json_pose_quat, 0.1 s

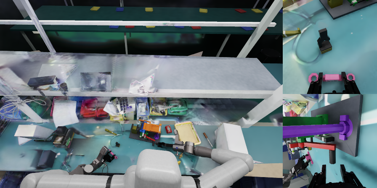R 323 -86 58, 24 83 -50, -10 -49 -87, 31. L 254 297 23, 60 -47 -65, -61 -80 1, 41. Camera -52 57 1192, 63 0 -77, 2 -100 1
{"right": {"position": [0.323, -0.086, 0.058], "rotation": [0.495, -0.859, 0.103, -0.082], "gripper": 0.031}, "left": {"position": [0.254, 0.297, 0.023], "rotation": [0.137, 0.860, -0.289, 0.398], "gripper": 0.041}}

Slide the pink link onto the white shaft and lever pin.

{"right": {"rotation": [0.496, -0.858, 0.103, -0.082], "gripper": 0.030}, "left": {"position": [0.255, 0.297, 0.023], "gripper": 0.000}}
